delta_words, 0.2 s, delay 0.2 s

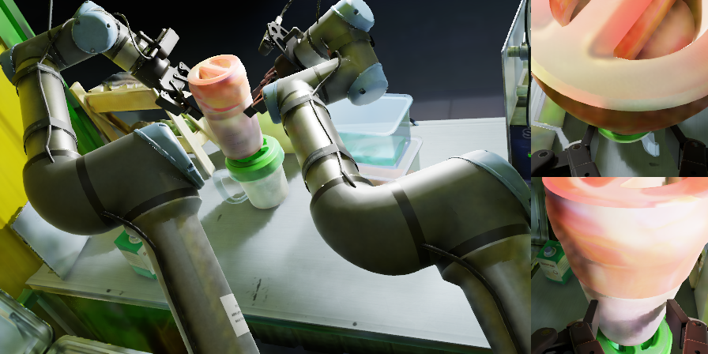R -227 590 1025, -84 50 19, 22 1 98, 61. L -340 578 1049, 53 84 -11, -21 0 -98, 61. Camera 866, -20 60 77, 95 32 0

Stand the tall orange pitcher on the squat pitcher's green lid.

R down 2 away 4 tipaway 0 close 1 L right 5 down 2 away 3 tipaway 0 close 1
